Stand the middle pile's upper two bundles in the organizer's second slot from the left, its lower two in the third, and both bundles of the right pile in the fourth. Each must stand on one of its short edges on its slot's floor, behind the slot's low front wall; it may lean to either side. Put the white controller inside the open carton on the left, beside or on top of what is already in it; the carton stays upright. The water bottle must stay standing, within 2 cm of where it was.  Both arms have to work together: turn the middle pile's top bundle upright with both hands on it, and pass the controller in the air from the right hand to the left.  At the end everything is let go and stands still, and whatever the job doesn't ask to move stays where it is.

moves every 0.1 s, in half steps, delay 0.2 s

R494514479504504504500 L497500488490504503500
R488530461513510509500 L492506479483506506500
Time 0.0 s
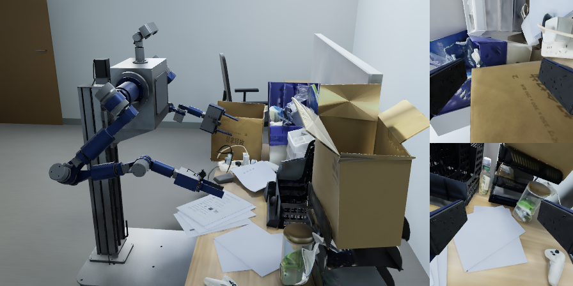C520 R509671595593535489499473404087e366655597 L531671795593536492464593503087e403646849

R481544438520518514492 L486506465473510507500
R475554420522524516492 L483506454463514508500
R472560412522528518494 L482508446460518506500
R472564408524530518495 L481508440460518504500e474500485
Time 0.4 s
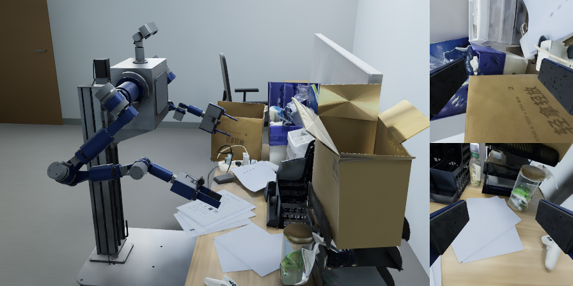C520 R506677584589543484492481402081e366655595 L529671789591537479460591488087e402644850

R472564408522532518494 L481508434464516498500
R472564410520532520495 L482508428465516492500
R476562412520534518495 L484510423470514485500
R476564412520534518500 L488510423476512481500
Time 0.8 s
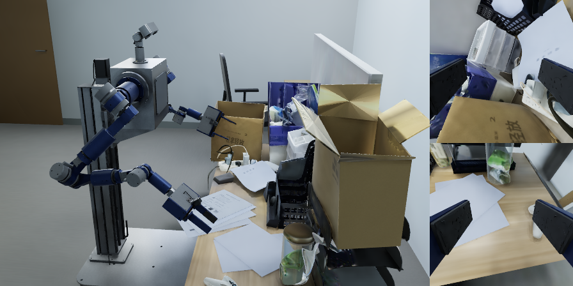C520 R499691564576559473472492404073e370657595 L525671774586527456457584467087e396646843

R481564418518532516500 L489510417481512476500
R486562423516532516500e569528503 L491510415489512469500
R498554442511524513500e561522503 L492512412496512464500
R508546463507516507500 L494512408502512464500
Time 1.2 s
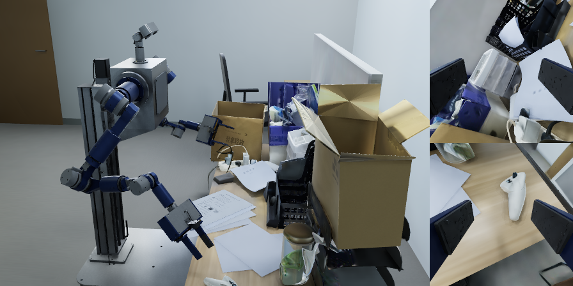C520 R493704544559572463449498414070e380662595 L522672757583504444468585458087e388656814

R506526485504508502500 L496512408508516465500
R504508502 L496512410514520464500
R503506508 L496514410519526468500
R501506508 L496514410521530474500
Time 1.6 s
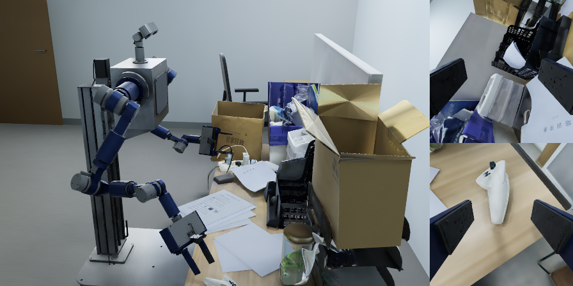C520 R493711535551576459441497420070e389665595 L521675737574484435489593465087e396662796

R501504506 L495514416524534479500
R502502504 L495514420527538485500
L496514428527538491500
L495514436526536495500
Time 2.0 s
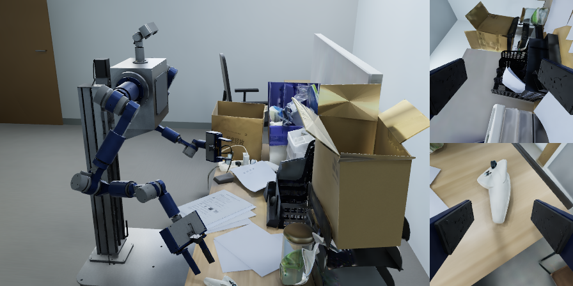C520 R494711536551576460441498420070e389665595 L520677719553484417500598482087e412667800

L495512452520530498500
L497508468514522500500
L498506482508510501500
L499504494
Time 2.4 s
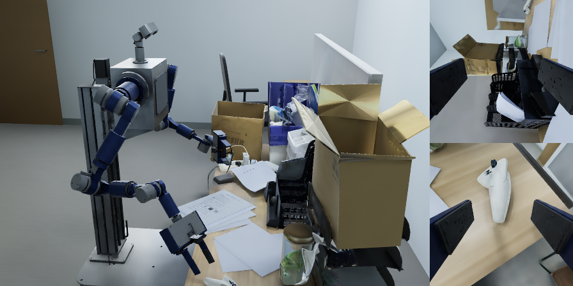C520 R494711536551576460440498420070e389665595 L519679707530497405500600497087e430668811

L498506498
L498506498
L498504498
L498504498
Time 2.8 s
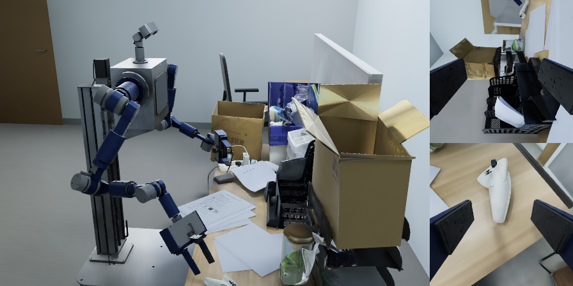C520 R494711536551576460440498420070e389665595 L519679706528500404500600500087e434668813

L500504498
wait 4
R508512495
R515524490502498500500
R524534483
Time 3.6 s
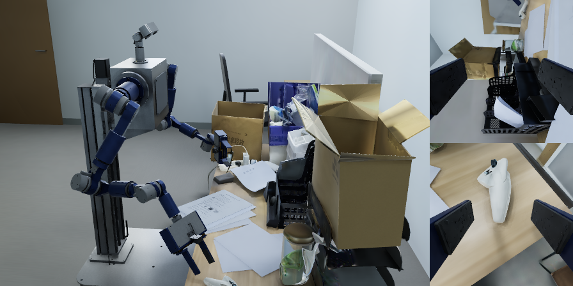C520 R494712536551576460440498420070e389665595 L519680706528500404500600500087e434668813

R530542479
R528540481
R526534481
R519526486
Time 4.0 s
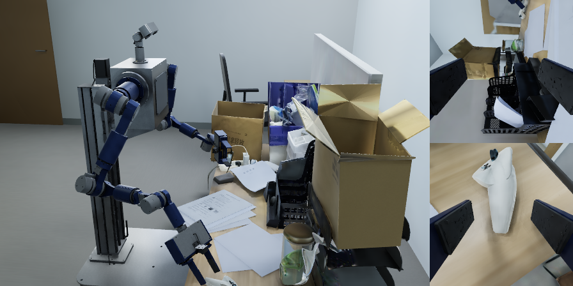C520 R499720533552577462441500419070e394666593 L519680706528500404500600500087e434668813

R515518490
R510510495500500500482
R504504498500500500482
R502502498498500500460
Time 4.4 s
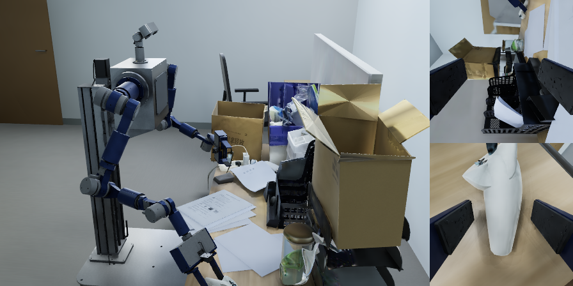C520 R503726530552577462441500419064e398666592 L519680706528500404500600500087e434668813

R500500500498500500460
R500500500500500500460
R500500500500500500460
R500500500500500500460
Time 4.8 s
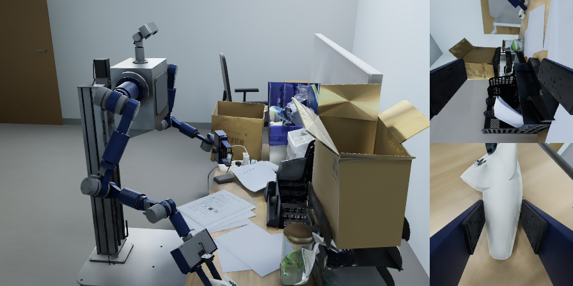C520 R503726529551576461441499419040e399666592 L519680706528500404500600500087e434668813

R500476504500498502490
R501452510
R505440528500494500490
R505438548500490502490
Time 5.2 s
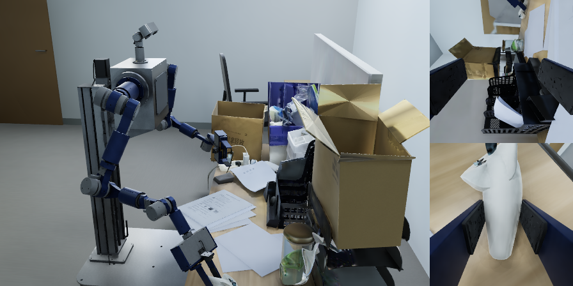C520 R503723531551577462441499419040e398666592 L519680706528500404500600500087e434668813

R508444576500484504490
R511452597501480506490
R512462609501478506490
R512470613500476504490
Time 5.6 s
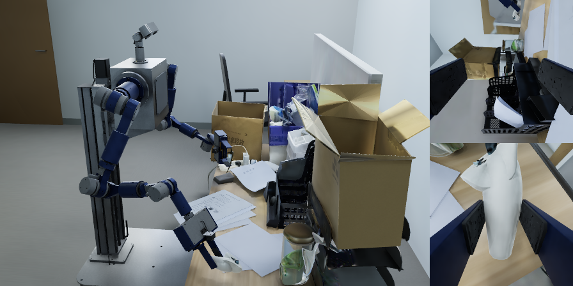C520 R505710544553578467450498414040e398666591 L519680706528500404500600500087e434668813

R513476615502474504490
R513480615502474504490
R513480615500474502490
R511482616502474502490
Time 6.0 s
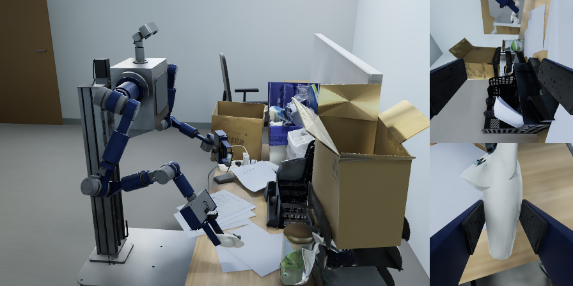C520 R507704568555581478467497406040e398666593 L519680706528500404500600500087e434668813

R511482616504472502490
R512480613502472500490
R510478614502472498490
R511478616504472498490
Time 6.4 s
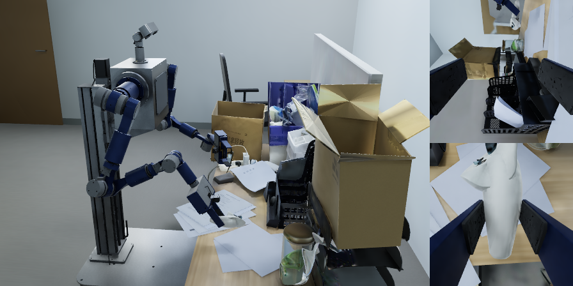C520 R509700594557582491487498401040e401667597 L519680706528500404500600500087e434668813

R511478616504472498490
R511476616504472498490
R511476616502474498490
R511476616502476496490
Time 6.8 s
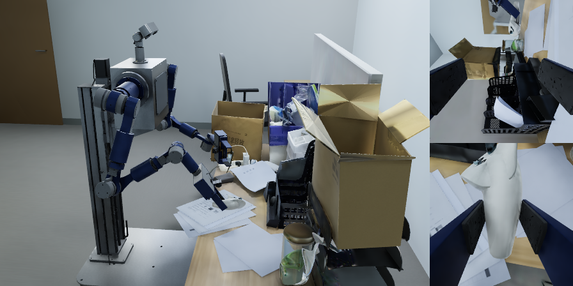C520 R512696619558581506509501400040e406668602 L519680706528500404500600500087e434668813

R509474618504476496490
R509474616502476496490
R509472616500478496490
R507472618500478496490
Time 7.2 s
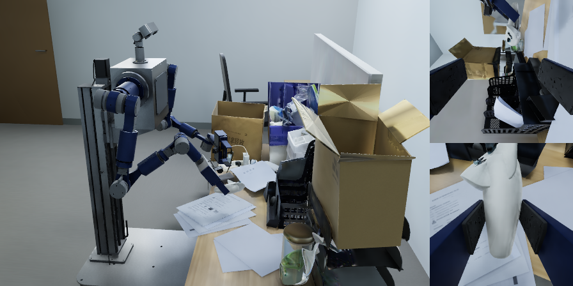C520 R514691644558580518527502404040e413669610 L519680706528500404500600500087e434668813

R508474612502480496490
R507476604500482496490
R507480582500486496490
R505482564500490496490
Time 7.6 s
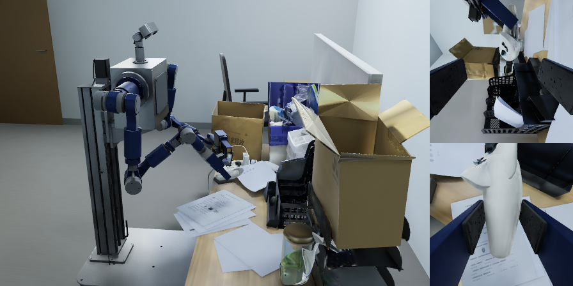C520 R515686669556578527542501409040e420668621 L519680706528500404500600500087e434668813

R503492532
R501496508
hold
hold
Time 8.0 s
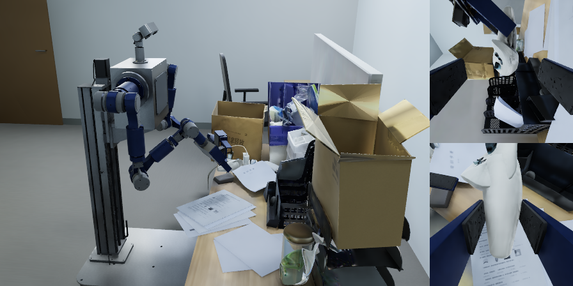C520 R516683680556577530548500412040e423666628 L519680706528500404500600500087e434668812

L502510480498500500500
L506518459
L512508444
L517500436
L517498438
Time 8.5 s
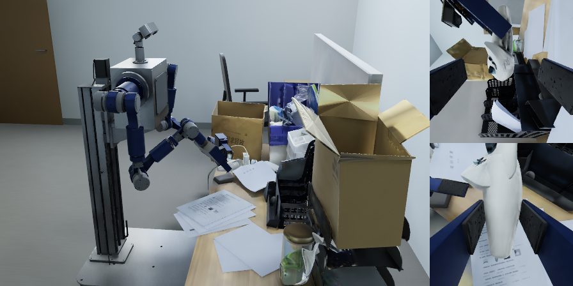C520 R516683680556577530548500412040e423666628 L519682700527500404499600499087e436669808

L518498442
L515498452
L510496463
L506498477500502500483
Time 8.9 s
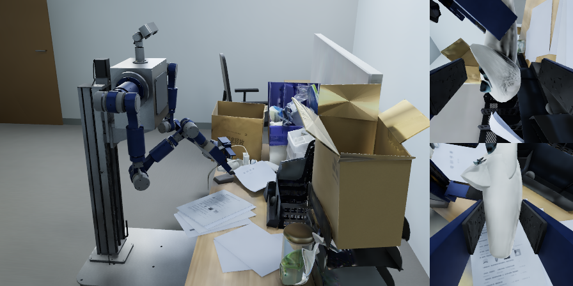C520 R516683680556577530548500412040e423666628 L523682687528499404499600499087e441669799

L505498487500502500483
L504498496500500498460
L500500500500500500460
L500502500500500500460
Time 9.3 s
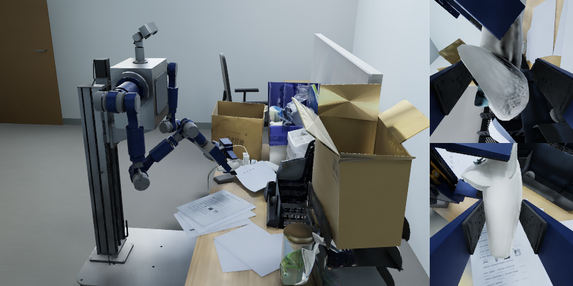C520 R516683680556577530548500412040e423666627 L525682683527499404500600499062e444668795

L500500500500500500460
L500500500500500500460
hold
hold
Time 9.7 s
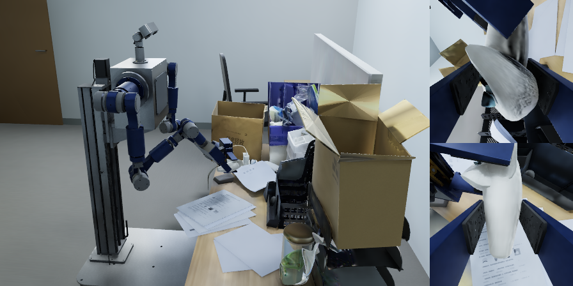C520 R516684680556577530548499412040e423666627 L525681682527499404500600499052e444668795

hold
hold
R500500500500500500525
R500500500500500500525
R500500500500500500516
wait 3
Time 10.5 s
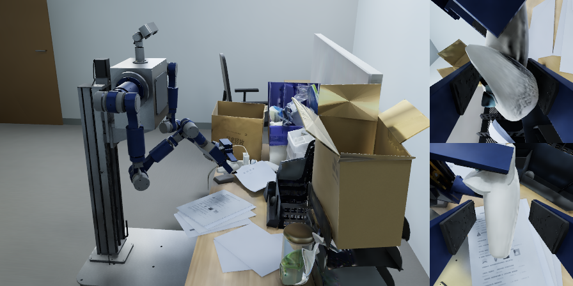C520 R516683680556577530548499412064e423666627 L524683682527500404500600500052e444668795

R485486492498498498500
R472470483496498496500
R472488487485496490500
R477512490476492482500
R483538496469490475500 L498488514506502497490
R490558501463488472500 L497474530511504493490
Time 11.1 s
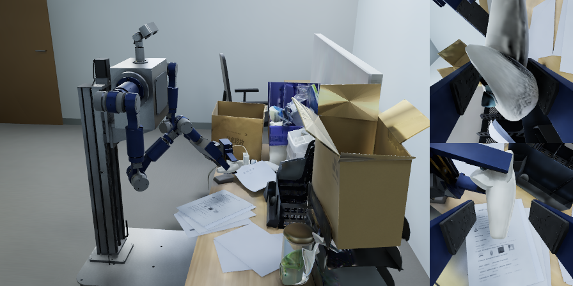C520 R512680677560576525549489414064e420667625 L524683682527500404500600500052e444668796

R489566505463488472500 L497462549519506490490
R487566505465490472500 L497452563525506487490
R477562507465492472500 L504446574529508485490
R469556509465492472500 L505446580531512487490
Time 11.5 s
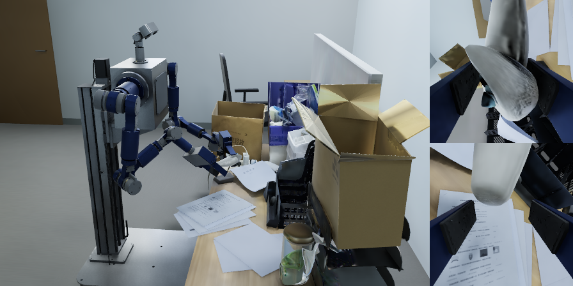C520 R509691678574566512550457425064e410668618 L523675690524508403505599510052e449665810

R455542509467492473500 L512448589531512489490
R443530510471492473500 L516446593533514492490
R431520510471490473500 L521448596534516494490
R420514509471486473500 L525450600532516497490
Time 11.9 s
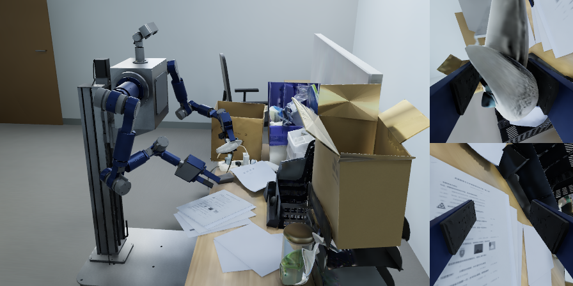C520 R501702679587550501541429443064e397667617 L524664708516529406514594531052e466650835

R413506510473484471500 L525456602530514501490
R406500508471484471500 L527458602530514501490
R406498508473484473500 L525462602532514503490
R410496508475484473500 L525464604532514501490
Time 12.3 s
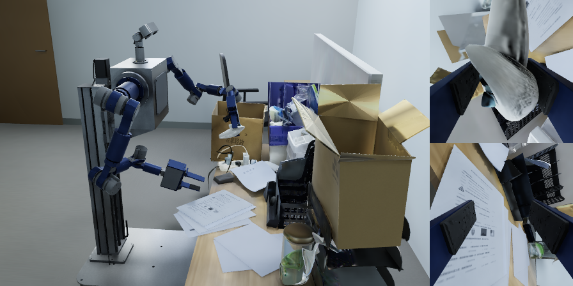C520 R484704681595530501529412463064e387665615 L528654729505550414519584550052e478627849

R428496506480486478500 L520468607532514501490
R446496504484488486500 L516470607532514501490
R472498501493494493500 L512474609532516497490
R494500501 L510476610532516495490
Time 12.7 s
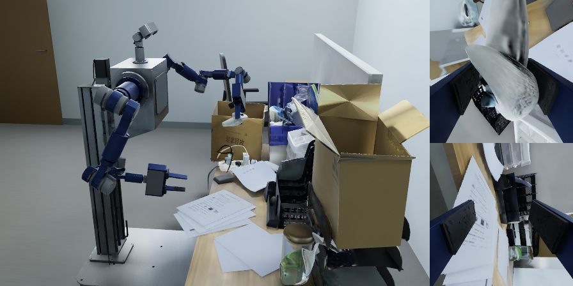C520 R467703683599514508515403482064e383663613 L533647752495570429525570567052e484610853

L506480612532514495490
L502482612532514495490
L498484615529514493490
L496486615527514493490
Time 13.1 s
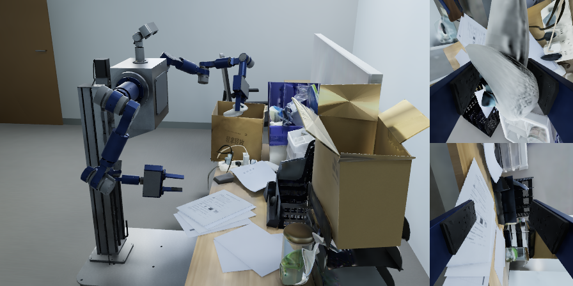C520 R464703683599512510513402484064e382663612 L534643777491586449536551578052e485598855

L495490617527514493490
L493492617525514491490
L489494620523514491490
L489496620521514492490e465490526
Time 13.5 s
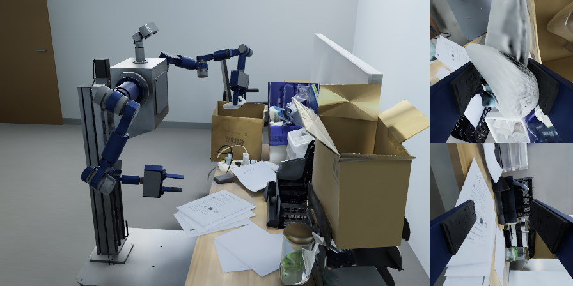C520 R464703683599512510513402484064e382663612 L533641802491595469548531582052e482589859

L487498618519514492490e461494526
L485500618517514494490
L485500620517512494490
L483502619515512492490
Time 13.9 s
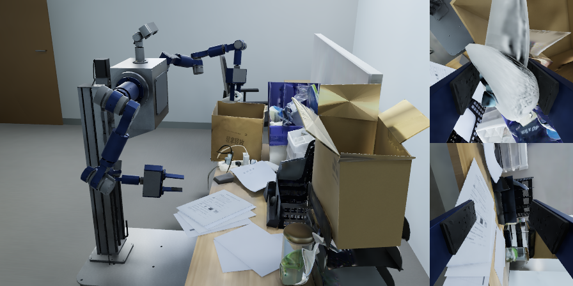C520 R464703683599512510514402484064e382663612 L530640828495599485559515579052e473585866

L482504613513514493490
L484504608511512495490
L487504584508508497490
L489504562506506497490
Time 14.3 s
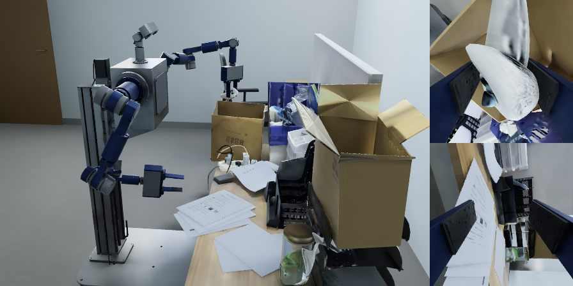C520 R464703683599512510513402484064e382663612 L526640853499600497568503573052e462580871

L496502533
L499500510
hold
hold
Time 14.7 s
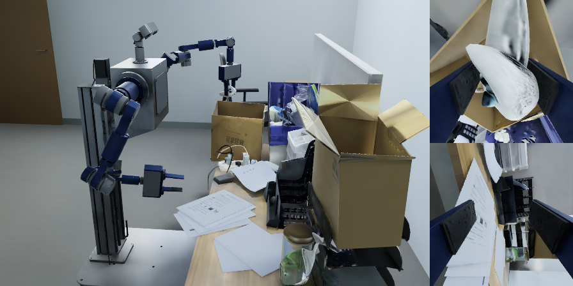C520 R464703683599512510513402484064e382663612 L524641864500600500571500571052e456576873

hold
L500522500
L502542500
L502568500
L502588500
L498598500
